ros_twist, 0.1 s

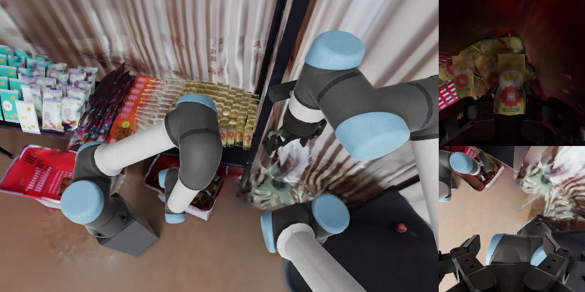R 108 -204 876, -3 -1 -100, 37 -93 0, 85. L 210 42 234, 7 -5 -100, -71 -70 -1, 32. Camera -193 -31 1397, 50 0 -87, 4 -100 2

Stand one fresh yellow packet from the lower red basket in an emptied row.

right_twist: {linear: {x: 0.000, y: 0.000, z: 0.000}, angular: {x: 0.00, y: 0.00, z: 0.00}}
right_gripper: {position: 0.085}
left_twist: {linear: {x: 0.001, y: 0.047, z: 0.225}, angular: {x: 0.15, y: -0.19, z: 0.11}}
left_gripper: {position: 0.032}
